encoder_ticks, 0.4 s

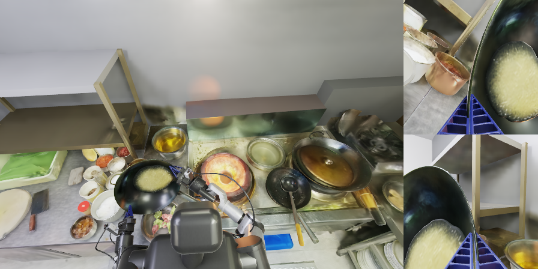R joints -42 -21 39 -87 5 -13 -51, 500 131 322, 51 79 34, 83 -56 5, 5. L joints 36 22 8 -114 13 -24 36, 332 390 173, 99 9 11, 0 -77 64, 3. Camera -92 -43 1227, 68 -2 -73, -6 -100 -2
1573,1807,2493,1053,2101,1900,1472,5,2460,2303,2135,754,2201,1778,2458,3

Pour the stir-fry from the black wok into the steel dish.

1358,1719,2669,1143,1945,2064,1674,0,2510,2425,2191,555,2316,2163,2366,0
